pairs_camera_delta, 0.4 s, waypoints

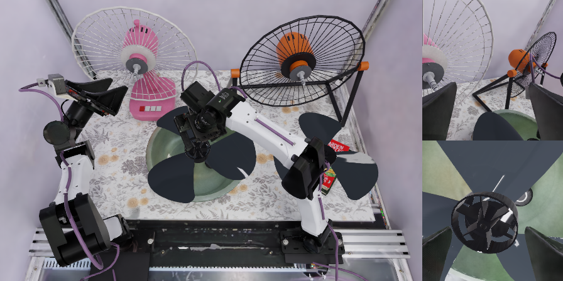R -38 3 890, -32 22 92, 86 -34 38, 87. L -268 -154 763, 52 -85 7, 67 36 -65, 87. Camera 966, -1 -51 -86

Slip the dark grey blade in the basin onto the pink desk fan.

R: position x=+0 y=+8 z=+9 rotation rx=-0.6 ry=+0.2 rz=-0.8 | L: rotation rx=+0.0 ry=+0.0 rz=+0.1
